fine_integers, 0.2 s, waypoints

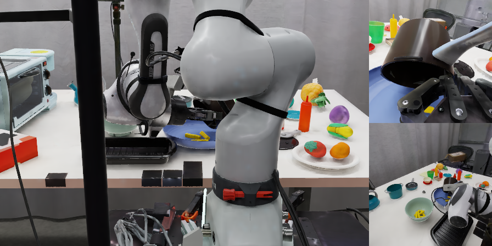R 522 22 88, 43 -89 -18, -87 -46 18, 10. Camera -755 99 480, 95 1 -31, 1 -100 0
52220,2155,8812,17463,-8863,12916,960

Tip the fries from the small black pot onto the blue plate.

52062,2187,8670,17415,-8921,12852,0
